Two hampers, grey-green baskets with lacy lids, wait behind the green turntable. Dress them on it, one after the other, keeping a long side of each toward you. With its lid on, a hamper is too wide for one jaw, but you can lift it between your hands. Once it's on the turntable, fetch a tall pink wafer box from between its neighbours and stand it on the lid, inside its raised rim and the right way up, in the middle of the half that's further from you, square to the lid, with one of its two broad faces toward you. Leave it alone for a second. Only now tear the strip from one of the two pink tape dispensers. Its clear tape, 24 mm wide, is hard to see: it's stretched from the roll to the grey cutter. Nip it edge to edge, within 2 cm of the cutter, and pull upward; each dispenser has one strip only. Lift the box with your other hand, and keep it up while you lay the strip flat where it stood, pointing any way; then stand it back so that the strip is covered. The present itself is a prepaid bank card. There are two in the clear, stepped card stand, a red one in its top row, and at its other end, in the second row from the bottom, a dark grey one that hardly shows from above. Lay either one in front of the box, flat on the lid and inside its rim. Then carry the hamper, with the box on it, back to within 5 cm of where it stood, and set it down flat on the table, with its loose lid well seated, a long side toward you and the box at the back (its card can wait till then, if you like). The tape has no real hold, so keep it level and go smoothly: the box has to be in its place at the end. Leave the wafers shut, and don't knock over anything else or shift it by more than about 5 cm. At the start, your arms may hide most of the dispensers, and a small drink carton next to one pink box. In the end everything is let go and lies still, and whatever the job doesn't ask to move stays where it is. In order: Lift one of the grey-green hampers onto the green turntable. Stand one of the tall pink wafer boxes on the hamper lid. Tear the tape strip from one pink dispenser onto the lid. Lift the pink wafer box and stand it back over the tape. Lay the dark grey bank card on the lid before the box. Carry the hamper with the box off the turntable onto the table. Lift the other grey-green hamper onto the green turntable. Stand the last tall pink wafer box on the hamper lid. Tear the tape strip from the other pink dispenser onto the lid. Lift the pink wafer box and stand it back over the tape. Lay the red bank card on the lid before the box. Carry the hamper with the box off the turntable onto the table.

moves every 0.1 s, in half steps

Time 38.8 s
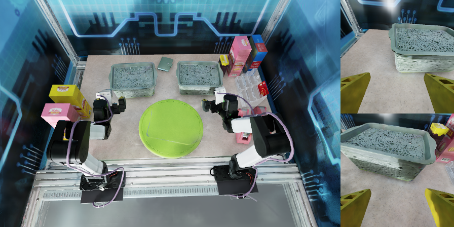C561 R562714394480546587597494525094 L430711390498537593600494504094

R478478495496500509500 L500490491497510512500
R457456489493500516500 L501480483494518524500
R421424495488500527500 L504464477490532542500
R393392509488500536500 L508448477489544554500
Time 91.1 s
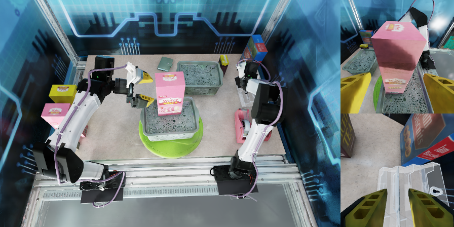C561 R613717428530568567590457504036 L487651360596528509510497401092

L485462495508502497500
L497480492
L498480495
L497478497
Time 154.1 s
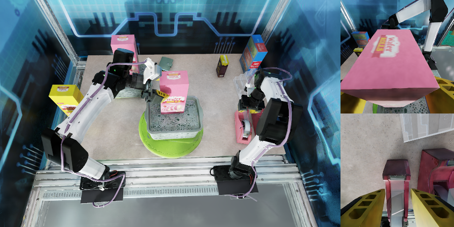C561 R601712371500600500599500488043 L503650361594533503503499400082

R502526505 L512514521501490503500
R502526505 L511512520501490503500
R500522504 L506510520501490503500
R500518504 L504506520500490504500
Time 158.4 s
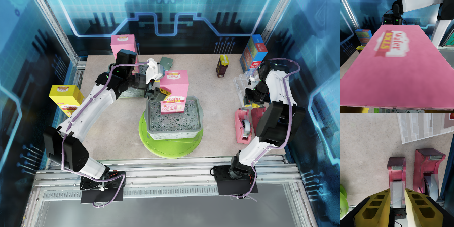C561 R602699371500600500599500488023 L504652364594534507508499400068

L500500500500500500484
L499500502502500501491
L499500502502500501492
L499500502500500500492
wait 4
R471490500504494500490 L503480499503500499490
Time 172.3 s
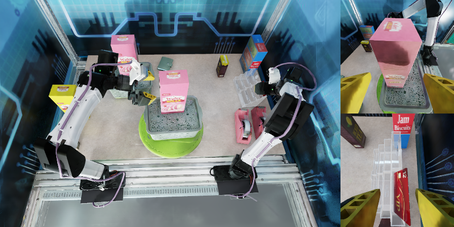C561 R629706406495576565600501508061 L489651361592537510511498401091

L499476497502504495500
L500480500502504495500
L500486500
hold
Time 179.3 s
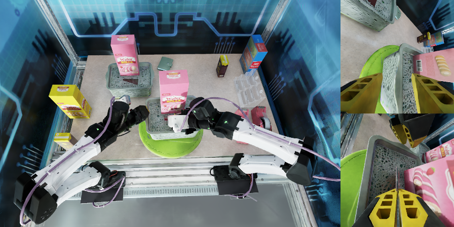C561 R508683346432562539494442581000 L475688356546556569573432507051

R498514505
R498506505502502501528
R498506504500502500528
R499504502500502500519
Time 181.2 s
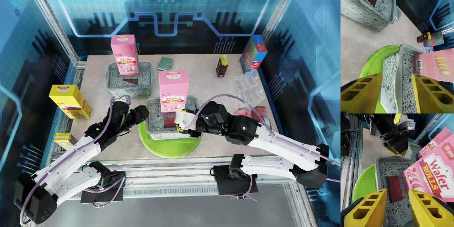C561 R513668338428554543523459588043 L475688356546556569573432507051

R574512527435568541512
R570522525433566542500
R565524527432564544500
R560520527431562546500
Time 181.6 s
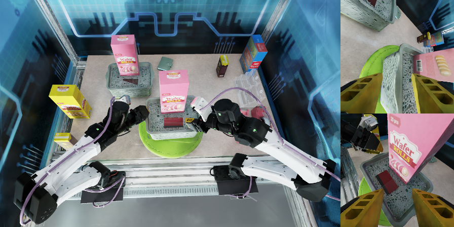C561 R524668345434551555560493580049 L475688356546556569573432507051

R558520528432560548500
R553522528431558550500
R550528525432556553500
R545530522432556553500
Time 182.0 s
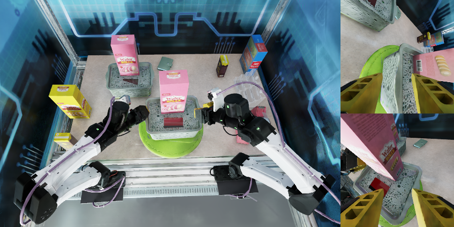C561 R533670352440551561579527556049 L475688356546556569573432507051

R537538519434552554500
R530542516437550553500
R519560511446540546500
R507566508458532540500
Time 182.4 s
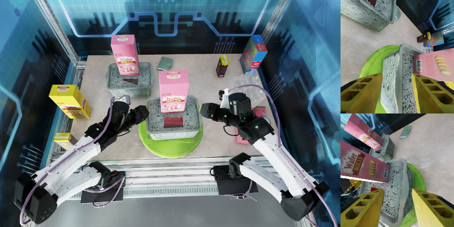C561 R541679356445557562579559516049 L475688356546556569573432507051

R498564504473520530500
R495550502486512520500
R492518503498504514500
R493496506504502511500
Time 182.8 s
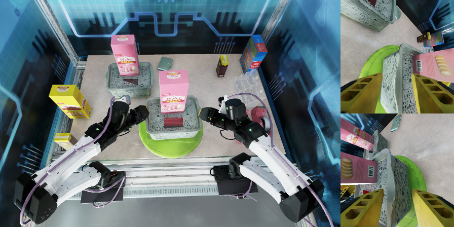C561 R541689356445559560575566503049 L475688356546556569573432507051

R493484506505500509500
R495486502504500506500
R497492501
R498494499
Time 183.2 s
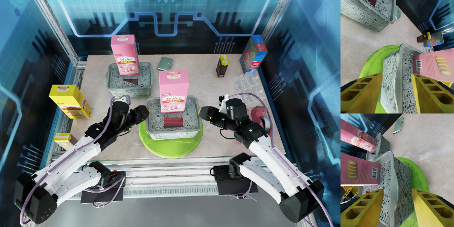C561 R541688356444556561573568504049 L475688356546556569573432507051

R498496499
hold
hold
hold
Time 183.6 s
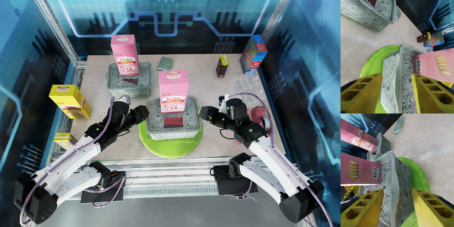C561 R540688356443556561573569504049 L475688356546556569573432507051

hold
R494508499 L506506501
R487518499 L510512502
R477532496 L516522503
R471540496 L520534505
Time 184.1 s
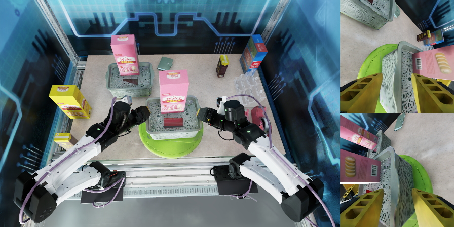C561 R538691355441556559572570505049 L477688355548556568573432505051

R475538502 L522540505
R481530509503506499500 L518546508501492498500
R492518512503506497500 L515538511502490496500
R497510512503506497500 L511530514503490497500
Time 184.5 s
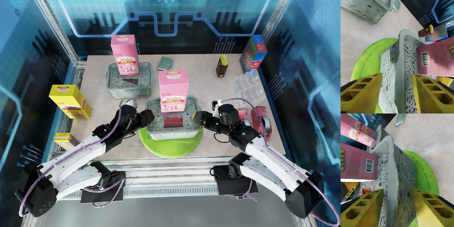C561 R535694354441555559571570506049 L481694355548558566574433504051

R502504510503506497500 L504518515504490495500
R501506507 L499512513504490495500
R494508504500504496481 L504510511502490496480
R486510502500504496481 L511512509501490498480
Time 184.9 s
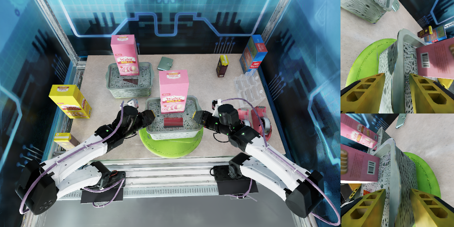C561 R534694355441554560571570506036 L482694355548556567573432504037

R486510502500502496475 L511512509501492498475
R490508502499502497484 L507512510499492497484
R489506500498500499473 L509510504497496497474
R488506497496498500473 L510508502498496495475
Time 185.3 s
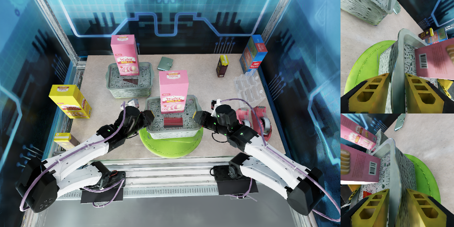C561 R534694356444554563573568506027 L482695356545556569574433505026

R489506495496498500473 L510508502498498495475
R489506495 L510508502498498495475
R489506495495496502490 L510508502498498495490
R492484499498496499490 L505486504501498498490
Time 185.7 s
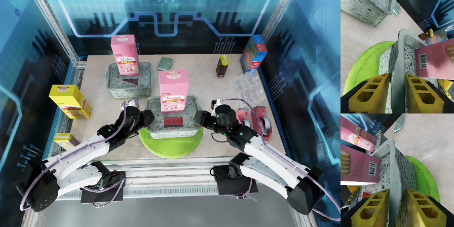C561 R534694357445554564573568505027 L482695357545556570574433505026

R496462500503496497490 L501464507504498502490
R494442504507494499490 L504442511507498499490
R490420507511494505490 L508422512511500494490
R486394507515496511490 L511396514517500488490
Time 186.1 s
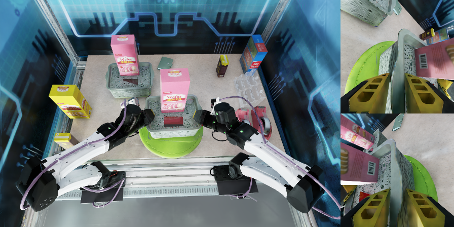C561 R534693357447558562576565505025 L482693357544558569576435507025

R483366512521496516490 L511368518523500484490
R489352519521496516490 L514354526523500484490
R491348525523496517490 L515348529523500484490
R498354539522494514490 L522354543523500484490
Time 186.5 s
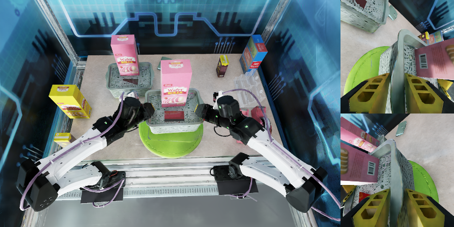C561 R535681358448557564576564505025 L483681359543557570576435506025

R505366546520492514490 L528366554520500485490
R518388563519492511490 L540386571518500484490
R525402571517492510490 L547398580518502484490
R532420585518490508490 L556414595518504484490
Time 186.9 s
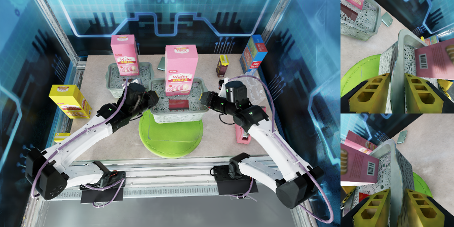C561 R540674368448557564576565505024 L488673368542557571576435507025

R538430596519490506490 L562422607521506483490
R541434604522490505490 L566424617523506484490
R543432609526490505490 L566420622527506484490
R543428614529490504490 L564412625529506485490
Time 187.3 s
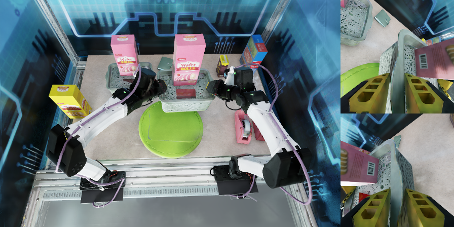C561 R549676384449560561577564501024 L497676384543560568576436509025

R542426616531490505490 L565406628533506484490
R543426618531490503490 L565404628533506484490
R544428616530490502490 L565406628533506484490
R543430614528490502490 L564408625532506484490
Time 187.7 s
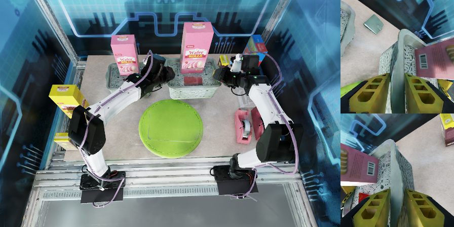C561 R558676402449559563577564503024 L506675402543558569576435507025

R543436609525490503490 L562410620529506485490
R537452598523488504490 L557422607526506486490
R532466585520488505490 L549436595524506487490
R522486569518488504490 L542456578522506486490
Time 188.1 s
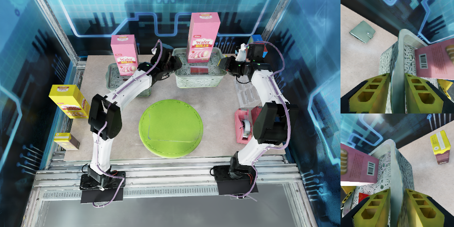C561 R566677417450557565577563504024 L514677418544556571575435505025

R517496560518488504490 L539466568522506486490
R511508549518488504490 L531476558524506487490
R508512545523488504490 L531482553526506486490
R505516537525490503490 L529486548530506483490
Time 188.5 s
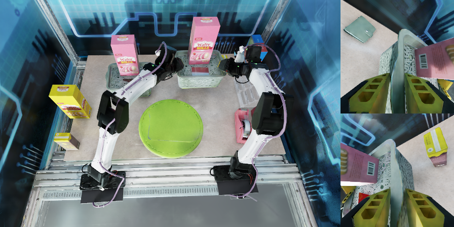C561 R568686423449558563577564503024 L516685424543558569576435507025

R503526532525490503490 L527494543530506483490
R501534527523488504490 L522500539528506482490
R499536526523488504490 L522502539528504482490
R498524523523488504490 L521490536528504482490
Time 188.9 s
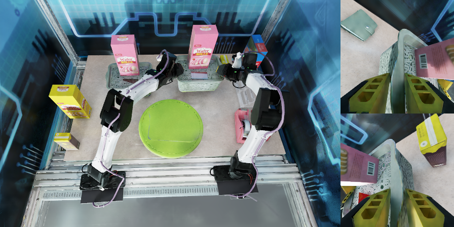C561 R570699426449557564577564503024 L517698427543557570576435506025

R499512522523488502490 L521476536528504482490
R499508517521490503490 L517478530524504485490
R497510512516490503490 L513488525519504487490
R498510505510490502490 L510492518514504489490
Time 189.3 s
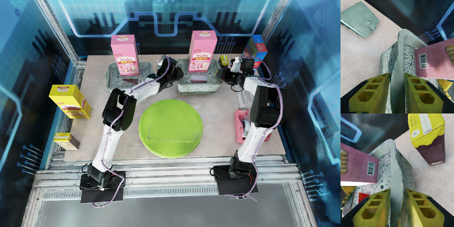C561 R570706426449557565577564503024 L517706427543557570576436505025

R497506501508492501490 L507494514510504492490
R499502497505492502490 L504496511508504493490
R500500496504494502490 L503502508506504496490
R502504496502494501490 L499510506503504497490
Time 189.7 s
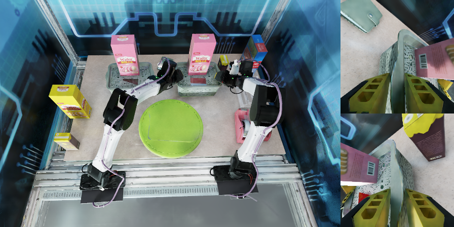C561 R570710425449559563577564502024 L517709426543559568576436507025

R503508493498494499490 L497518503500504500490
R504502495500494500516 L494514504502502501516
R509498495500494500516 L492510503503504499516
R511490496500494500537 L489502504503504499536
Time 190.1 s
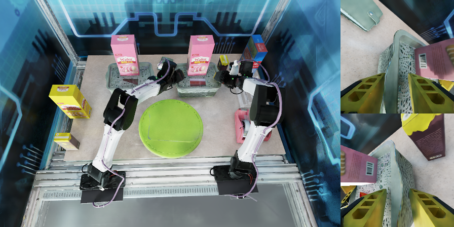C561 R570711425449559563576564502038 L517710426544559568576436507039

R513484495500496500523 L485494504502502501523
R515486496500496500512 L487494501501502503512
R515486496 L487494501
R512488497 L487494501
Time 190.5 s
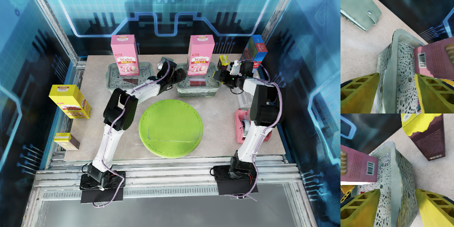C561 R570710425448558563576565502061 L518710426545559568576435506061

R511488496 L487494501
R511488496 L487494501
R511488496 L487494501
R510488498 L488494501
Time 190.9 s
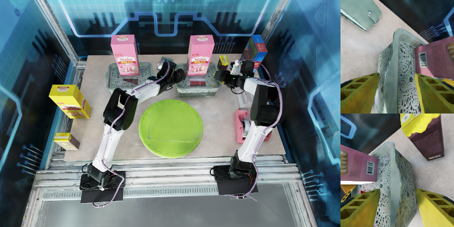C561 R571710425448558562576565503061 L517711426545559567576436506061

R505490498 L490492502
R501494498 L493488501
R499496497 L498488499
R500494500 L499488497
